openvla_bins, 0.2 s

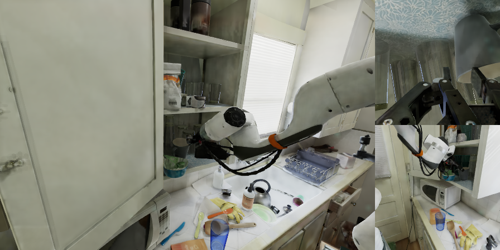R 30 95 759, -34 35 87, -94 -13 -32, 34. Camera 943, 5 -96 -26

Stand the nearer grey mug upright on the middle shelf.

128 127 128 128 128 128 97
